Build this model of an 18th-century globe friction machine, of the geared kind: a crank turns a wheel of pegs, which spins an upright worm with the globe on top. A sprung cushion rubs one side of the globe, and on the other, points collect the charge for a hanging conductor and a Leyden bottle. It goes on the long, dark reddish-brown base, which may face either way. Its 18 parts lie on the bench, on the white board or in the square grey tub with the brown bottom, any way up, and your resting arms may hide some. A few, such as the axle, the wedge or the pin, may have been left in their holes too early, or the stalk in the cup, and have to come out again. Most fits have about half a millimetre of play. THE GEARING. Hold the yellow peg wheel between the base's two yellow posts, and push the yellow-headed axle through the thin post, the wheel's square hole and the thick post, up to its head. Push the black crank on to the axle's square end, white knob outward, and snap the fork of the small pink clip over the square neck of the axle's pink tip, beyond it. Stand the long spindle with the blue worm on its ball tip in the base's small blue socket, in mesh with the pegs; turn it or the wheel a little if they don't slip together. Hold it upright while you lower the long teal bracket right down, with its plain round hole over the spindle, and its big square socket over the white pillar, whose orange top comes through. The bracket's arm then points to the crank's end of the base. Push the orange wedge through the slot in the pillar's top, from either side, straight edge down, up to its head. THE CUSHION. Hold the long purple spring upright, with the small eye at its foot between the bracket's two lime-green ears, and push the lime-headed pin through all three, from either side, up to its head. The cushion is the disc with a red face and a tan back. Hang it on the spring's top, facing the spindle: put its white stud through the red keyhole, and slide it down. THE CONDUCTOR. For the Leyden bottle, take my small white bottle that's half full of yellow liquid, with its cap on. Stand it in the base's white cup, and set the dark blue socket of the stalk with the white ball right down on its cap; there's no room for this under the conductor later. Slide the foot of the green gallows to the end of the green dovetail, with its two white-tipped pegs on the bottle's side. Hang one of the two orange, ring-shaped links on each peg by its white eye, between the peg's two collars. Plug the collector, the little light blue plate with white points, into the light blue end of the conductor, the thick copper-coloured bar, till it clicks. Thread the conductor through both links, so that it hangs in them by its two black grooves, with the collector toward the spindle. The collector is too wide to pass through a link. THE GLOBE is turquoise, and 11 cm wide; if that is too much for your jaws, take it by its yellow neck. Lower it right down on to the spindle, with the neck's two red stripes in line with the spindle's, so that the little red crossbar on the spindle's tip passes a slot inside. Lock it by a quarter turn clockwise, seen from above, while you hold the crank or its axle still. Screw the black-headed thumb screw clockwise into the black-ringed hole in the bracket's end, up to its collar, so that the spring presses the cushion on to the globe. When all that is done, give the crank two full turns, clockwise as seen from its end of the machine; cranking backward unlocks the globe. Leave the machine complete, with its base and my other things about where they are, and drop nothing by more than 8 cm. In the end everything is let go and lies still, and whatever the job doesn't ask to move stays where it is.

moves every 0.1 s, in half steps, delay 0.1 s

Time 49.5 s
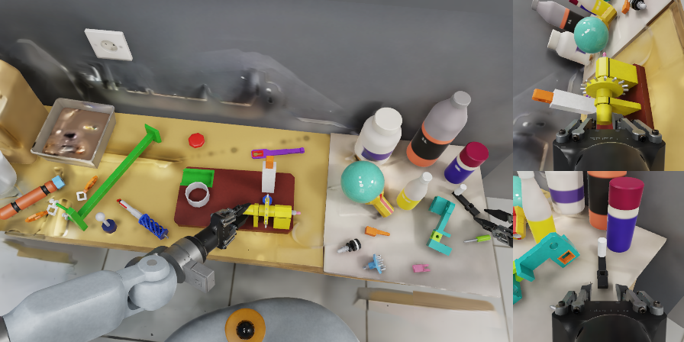C563 R641744344457565562583502555038e640625250 L495731343561542567498586449024e380656253

R497504508e501520480 L510504499
R497504510e502528470 L510504499
R494500515 L510504499
R494500515 L510504499
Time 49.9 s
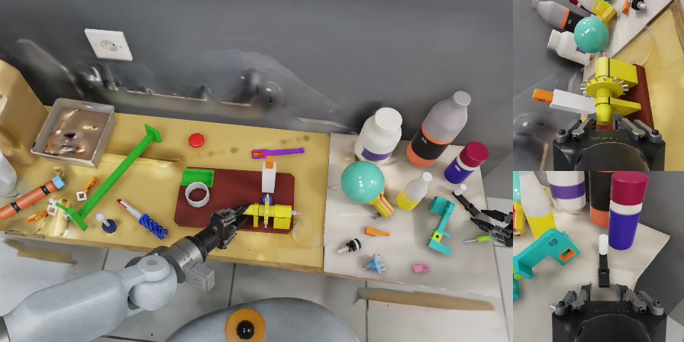C563 R641746345457566561583502556038e640628249 L495731343561542567498586449024e380656253

R496502512 L510504499
R497504508e497528475 L510504499
R497502506500500502463e499524478 L510504499
R500500502500502502463 L510504499
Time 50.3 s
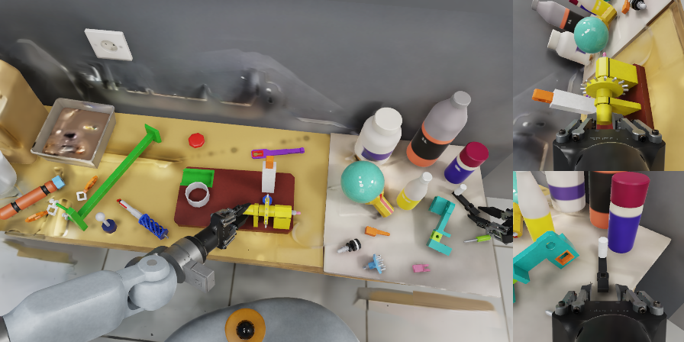C563 R640746347457566562583502556032e640631246 L495731343561542567498586449024e380656253

R498502500500500500475 L510504499
R498500500500500500483 L510504499
R498500498500500500483 L510504499
R498500498500500500483 L510504499
